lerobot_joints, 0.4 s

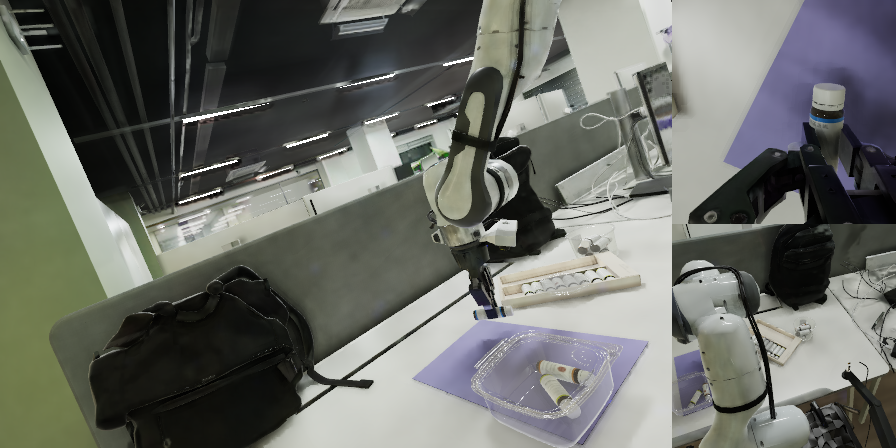R joints 0 31 5 -119 -4 150 -22, 579 53 66, 0 0 -100, -48 88 0, 22. Camera 63 607 411, 88 -46 -6, -45 -81 -37
{"j1.pos": 0.1, "j2.pos": 30.9, "j3.pos": 5.2, "j4.pos": -119.5, "j5.pos": -4.0, "j6.pos": 150.2, "j7.pos": -21.8, "grip.pos": 25}

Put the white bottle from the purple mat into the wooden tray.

{"j1.pos": -7.3, "j2.pos": 32.0, "j3.pos": 7.1, "j4.pos": -115.2, "j5.pos": -4.8, "j6.pos": 146.7, "j7.pos": -38.5, "grip.pos": 0}
